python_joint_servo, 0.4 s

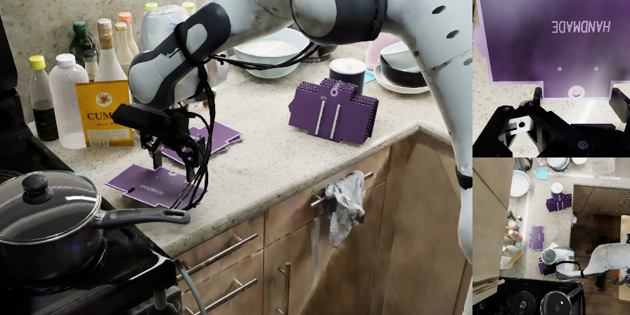R joints 7 39 -1 -94 1 134 77, 683 67 42, 0 0 -100, 94 34 0, 79. Camera -243 638 764, 66 -52 -54, -62 -78 0
arm.servo_j([0.117, 0.679, -0.021, -1.648, 0.020, 2.343, 1.336])
arm.gripper.move(0.079)

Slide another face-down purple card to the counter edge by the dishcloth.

arm.servo_j([0.115, 0.662, -0.019, -1.667, 0.024, 2.345, 1.330])
arm.gripper.move(0.066)
